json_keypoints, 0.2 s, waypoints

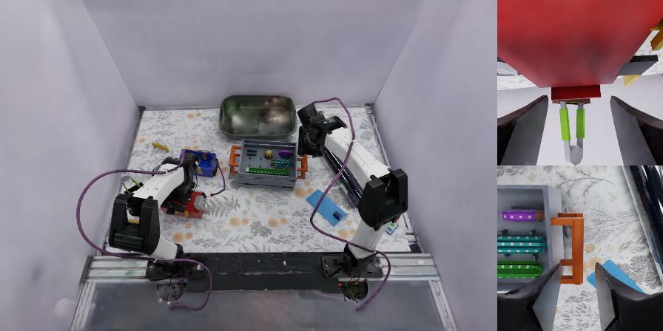R 372 -172 160, 47 -6 -88, -10 -99 1, 39. L 238 362 84, 3 41 -91, -98 18 5, 70. Camera -196 38 975, 54 1 -84, 0 -100 -1
{"right": {"points": [315.3, -165.0, 265.0, 375.3, -142.2, 159.3, 369.2, -201.3, 159.9]}, "left": {"points": [234.1, 312.2, 193.7, 193.3, 369.7, 86.6, 282.0, 353.7, 82.3]}}

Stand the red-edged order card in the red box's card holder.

{"right": {"points": [315.3, -164.9, 264.8, 375.2, -142.4, 159.0, 369.1, -201.2, 159.6]}, "left": {"points": [235.6, 311.8, 198.1, 194.9, 369.1, 90.4, 285.7, 352.6, 86.9]}}
